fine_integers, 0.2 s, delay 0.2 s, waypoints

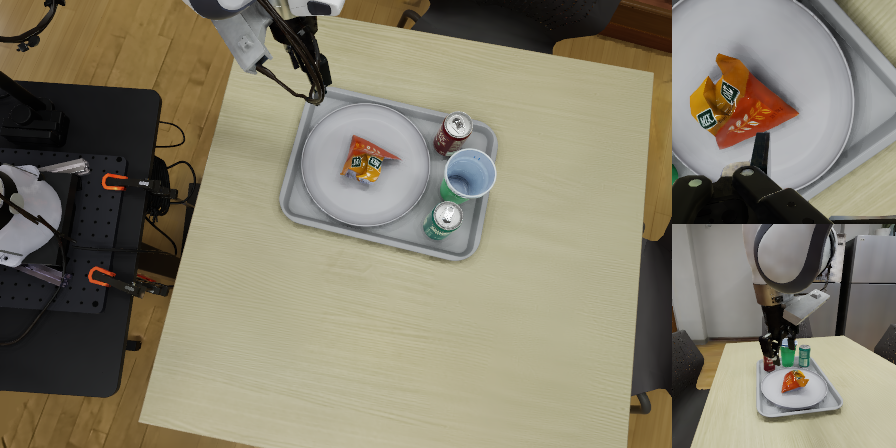R 508 253 210, 16 -20 -97, -56 79 -25, 72. Camera 575 -156 985, -1 20 -98, 100 7 1
50801,25325,21030,-9183,28860,-3665,7246

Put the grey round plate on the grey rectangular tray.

48711,23130,26674,-9502,28845,-3889,8678
